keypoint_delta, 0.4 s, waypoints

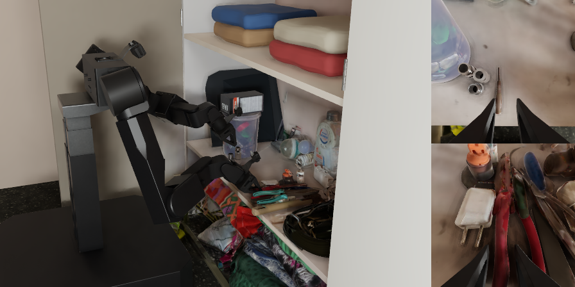R 150 784 1673, 73 64 24, 31 0 -95, 30. L 67 688 1896, 53 82 21, 38 -1 -92, 25. Camera 802, 0 34 94, 100 0 0

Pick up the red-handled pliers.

R501499499497501506500502497 L499491500506498494504498503
